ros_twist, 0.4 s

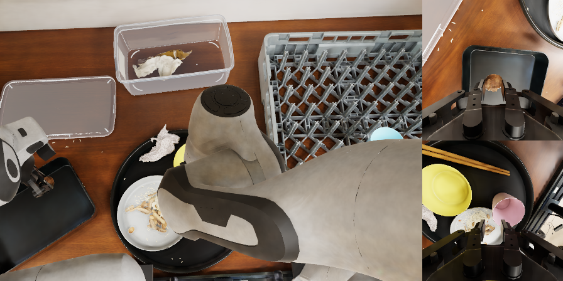R 191 47 147, -18 15 -97, -93 -34 12, 27. L 251 409 99, -5 -3 -100, -79 -62 6, 27. Camera 24 28 889, 37 -2 -93, -5 -100 0

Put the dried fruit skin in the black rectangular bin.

right_twist: {linear: {x: -0.002, y: -0.001, z: -0.018}, angular: {x: 0.00, y: 0.00, z: 0.00}}
right_gripper: {position: 0.027}
left_twist: {linear: {x: 0.000, y: 0.005, z: -0.018}, angular: {x: 0.00, y: 0.00, z: 0.00}}
left_gripper: {position: 0.000}
